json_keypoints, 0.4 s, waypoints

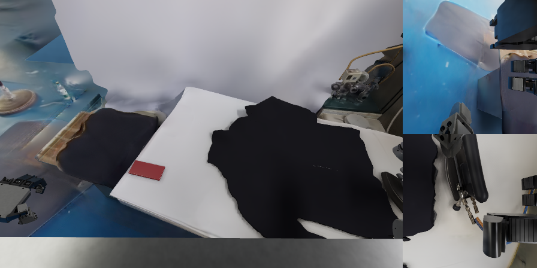R 350 -846 149, 0 -1 -100, 63 78 -1, 124, tips -60 -29 152, -103 -169 146, -78 -190 142, -5 -90 64. L 310 624 70, -8 12 -99, 91 41 -2, 85, tips -59 65 140, -76 159 130, -55 187 129, -11 105 32. Base. Camera 58 -1 775, 64 0 -76, 0 -100 0
{"right": {"points": [349.4, -844.9, 269.2, 304.3, -901.8, 149.7, 394.9, -790.3, 148.8], "thumb": [-60.4, -28.5, 151.9], "index": [-102.5, -169.2, 146.3], "middle": [-78.3, -189.8, 142.2], "ring": [-5.5, -89.9, 64.0]}, "left": {"points": [319.0, 609.4, 189.0, 357.9, 645.6, 69.2, 262.0, 602.2, 71.2], "thumb": [-58.5, 65.4, 139.9], "index": [-75.5, 158.7, 130.1], "middle": [-55.1, 187.5, 129.3], "ring": [-11.1, 104.7, 32.0]}, "base": [0.0, 0.0, 0.000]}

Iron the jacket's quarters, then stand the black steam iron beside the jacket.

{"right": {"points": [352.8, -845.7, 269.2, 315.5, -898.0, 149.1, 391.7, -794.2, 149.4], "thumb": [-59.8, -36.2, 150.5], "index": [-95.3, -159.0, 147.5], "middle": [-71.6, -179.7, 143.9], "ring": [-5.5, -89.9, 63.8]}, "left": {"points": [319.8, 608.2, 189.0, 358.6, 645.1, 69.1, 261.6, 600.7, 71.6], "thumb": [-58.4, 66.0, 139.5], "index": [-75.0, 157.7, 130.0], "middle": [-54.8, 186.9, 129.4], "ring": [-11.0, 104.7, 32.3]}, "base": [0.0, 0.0, 0.001]}
